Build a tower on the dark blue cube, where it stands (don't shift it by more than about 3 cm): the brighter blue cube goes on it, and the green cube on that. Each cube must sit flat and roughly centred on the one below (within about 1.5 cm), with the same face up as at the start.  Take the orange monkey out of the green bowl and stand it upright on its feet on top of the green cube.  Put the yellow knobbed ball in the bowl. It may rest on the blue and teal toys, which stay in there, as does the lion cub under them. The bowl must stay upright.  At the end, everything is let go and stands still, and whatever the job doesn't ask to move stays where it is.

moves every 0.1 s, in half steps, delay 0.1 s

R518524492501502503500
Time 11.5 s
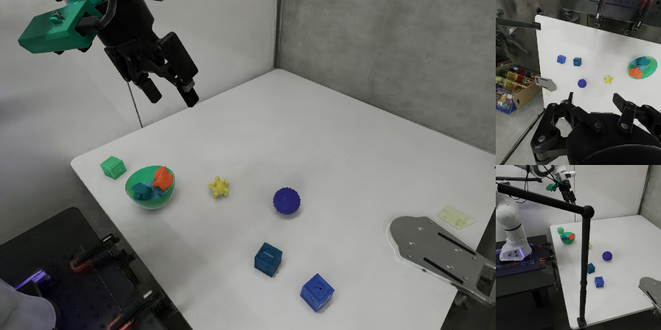C542 R474562353534594506420525554088e371484262

R534546485500504504500
R553566478500506507500
R551558481500506504500
R561562480500504504500
R565562480498504503500
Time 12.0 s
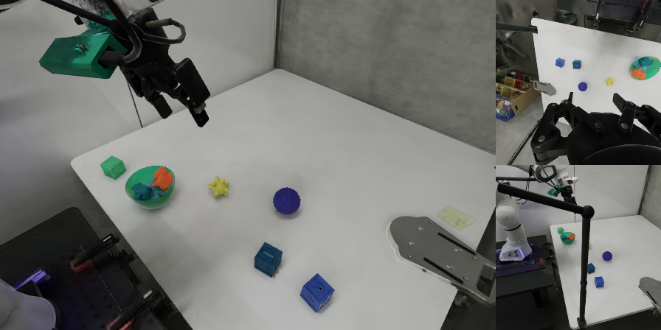C542 R479571350530595506421521557088e375481266

R573568475498504503500
R561554480
R562558478498502503500
R566560478498502503500
R575564475499502506500
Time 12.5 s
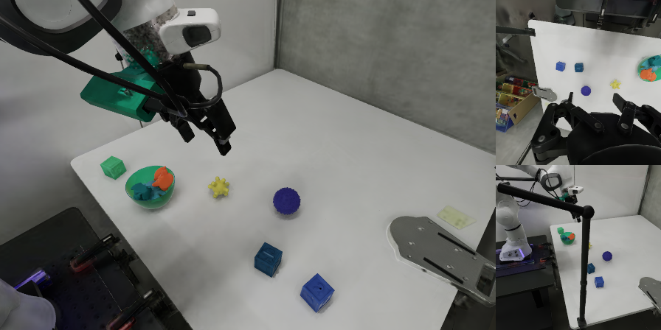C542 R488582346526596505423518561088e384477273

R565550480
R569554481498502503500
R574556481498502503500
R579564477498504503500
R568552480
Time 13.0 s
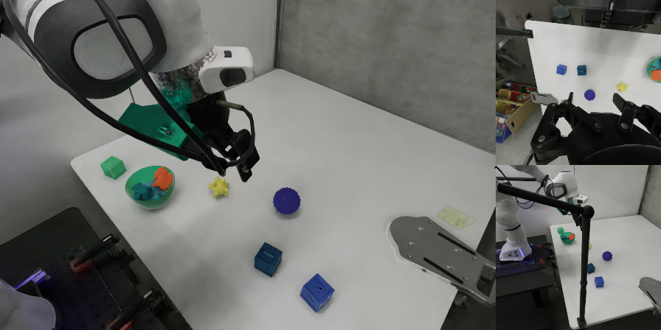C542 R497593341523597504424515563088e395475281

R569556481498502503500
R574558481499502506500
R579564479499504506500
R567552484
R570558483500504504500
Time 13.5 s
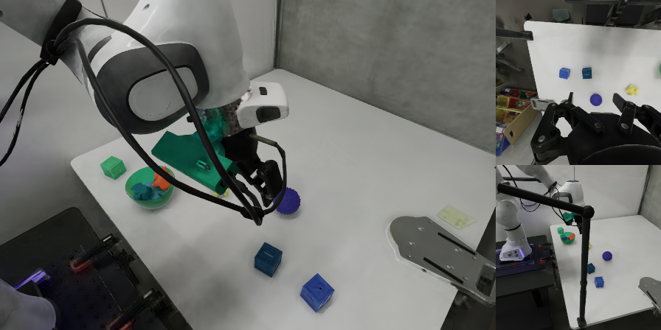C542 R506603337519598502426514565088e407475289

R572562484501504505500
R578568481501504505500
R567554484
R570560483500504504500
R571564482500504504500
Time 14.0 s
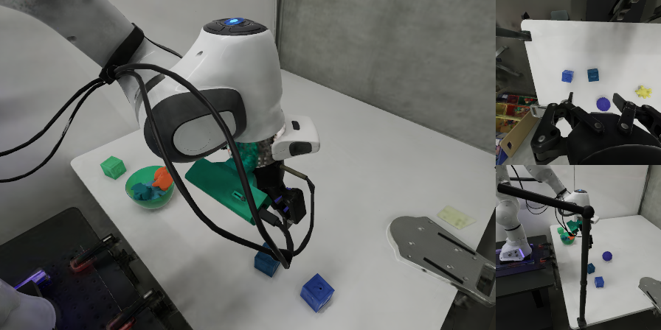C542 R515614333515599501427511568088e420478297

R577570480501506505500
R566558483
R568562482501504503500
R569566485501504503500
R574574485501504505500
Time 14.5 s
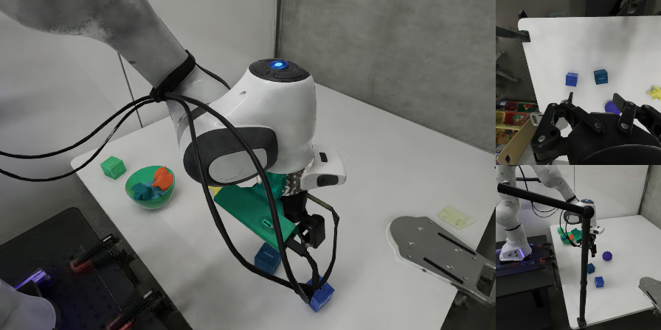C542 R524624329511599500430508571088e433484304

R562560490
R563566488502504504500
R564570489502504504500
R568578487501504505500
R559564491
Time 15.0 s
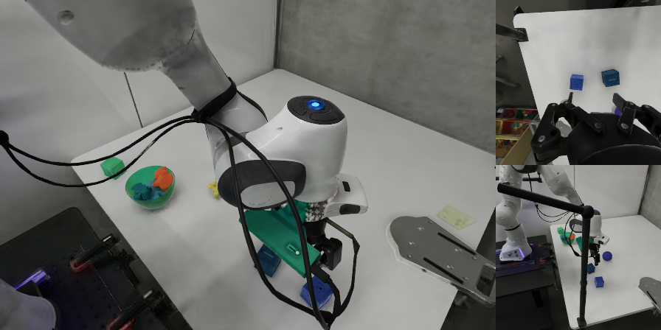C542 R532636325508600499432506573088e445492308

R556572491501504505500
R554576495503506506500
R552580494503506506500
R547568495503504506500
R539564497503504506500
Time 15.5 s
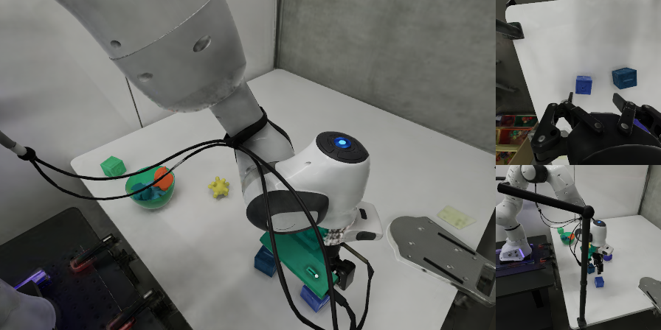C542 R540649322504600498435504576088e455501310

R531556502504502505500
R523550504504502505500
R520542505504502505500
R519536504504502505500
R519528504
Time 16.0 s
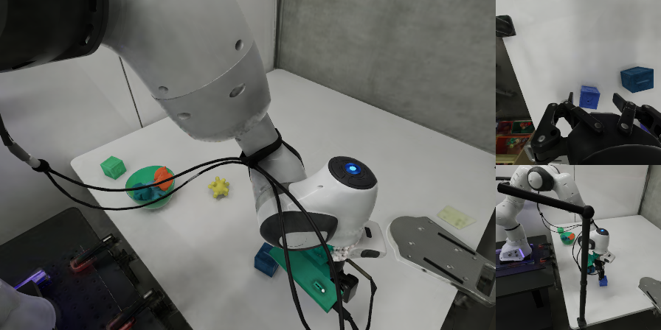C542 R542658322502600498437503577088e461509311

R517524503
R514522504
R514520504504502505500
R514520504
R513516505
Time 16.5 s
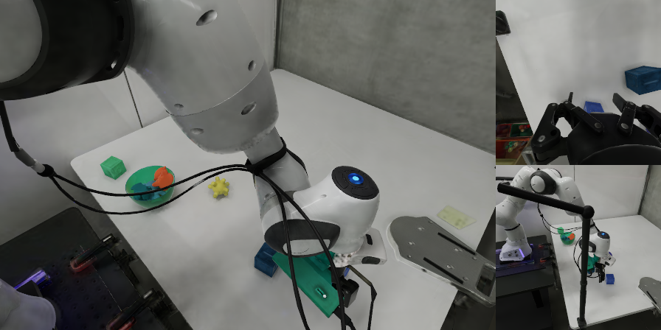C542 R543662321501600498437502578088e464512311

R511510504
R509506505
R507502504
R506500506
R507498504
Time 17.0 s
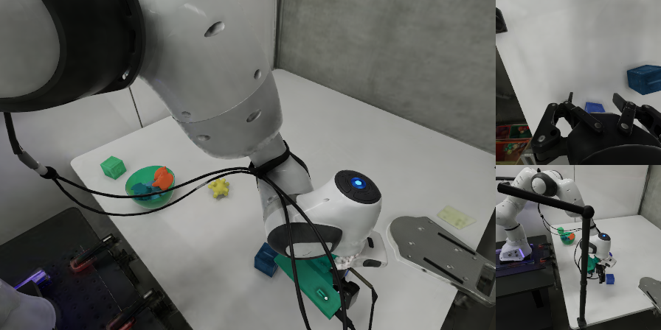C542 R544664322500600499438501578088e465514311

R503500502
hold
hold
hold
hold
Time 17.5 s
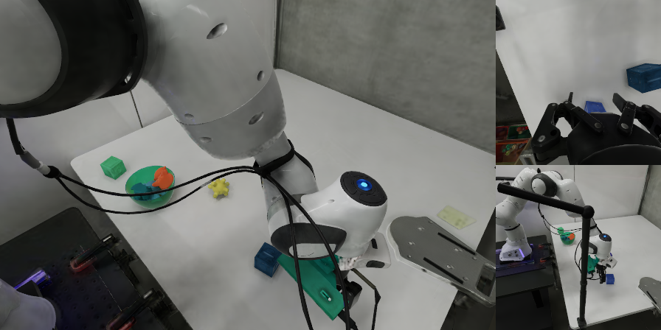C542 R544664322499600500438500578088e465514310

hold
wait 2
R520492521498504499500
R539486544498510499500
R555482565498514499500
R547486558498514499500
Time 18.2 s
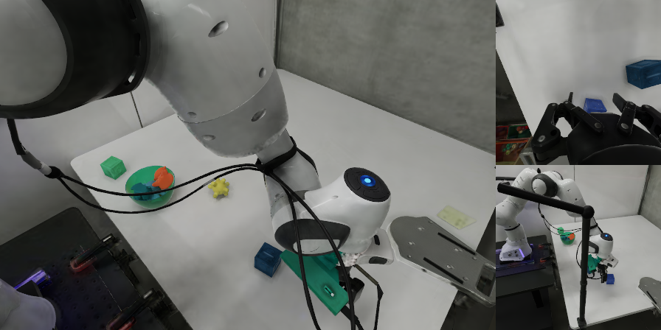C542 R548662326500600501439499579088e466516312

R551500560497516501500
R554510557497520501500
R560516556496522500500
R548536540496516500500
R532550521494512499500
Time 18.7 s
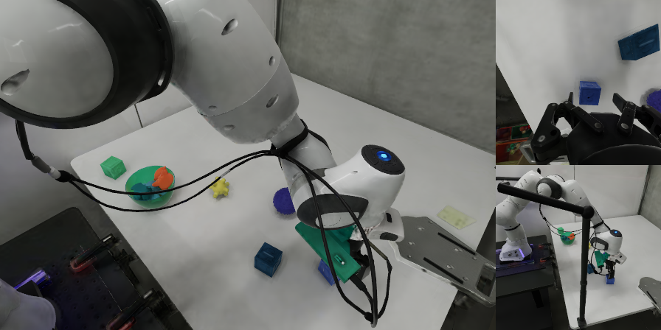C542 R556661338499600502446498584088e467522315

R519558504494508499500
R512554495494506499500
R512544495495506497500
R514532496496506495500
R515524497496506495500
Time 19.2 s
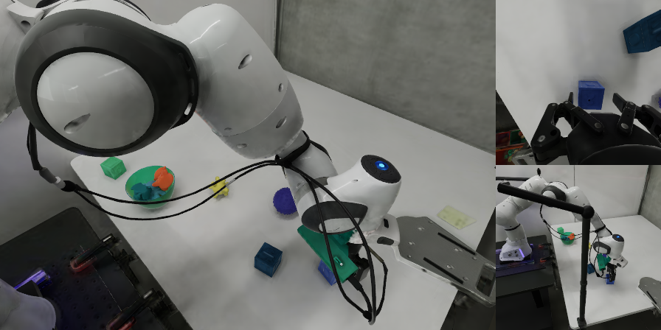C542 R557670339497600501447498585088e470529317

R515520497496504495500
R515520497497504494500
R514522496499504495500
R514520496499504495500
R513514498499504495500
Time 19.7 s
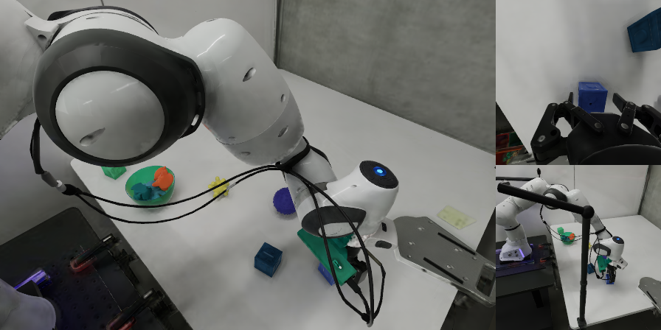C542 R557674339497600501447498585088e471532318

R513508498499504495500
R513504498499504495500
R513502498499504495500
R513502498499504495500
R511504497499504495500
